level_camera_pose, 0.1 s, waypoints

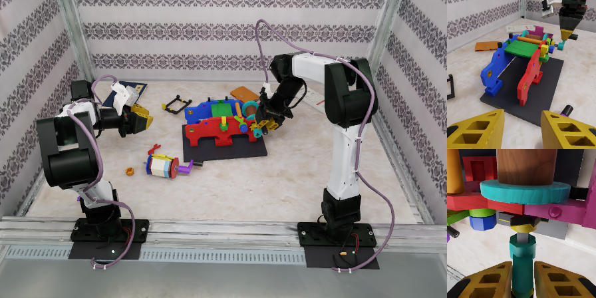R 123 706 848, -43 90 -4, 89 43 12, 15. L -221 632 806, 83 29 47, 49 0 -87, 26. Camera 820, 0 69 73, 100 0 0
R531676462457590496589543512015 L445658452583529547549500413026

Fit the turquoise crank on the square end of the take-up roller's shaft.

R530676467457590497589543513000 L445658452583529548550500413027
